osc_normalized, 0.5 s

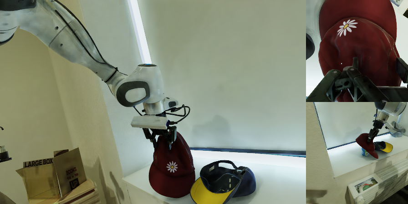R 616 3 179, 25 28 -93, -18 95 24, 61. Camera 40 -449 354, 79 61 2, 59 -77 -25

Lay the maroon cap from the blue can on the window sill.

[0.008, 0.000, 0.002, 0.000, -0.003, -0.001, 0.52]
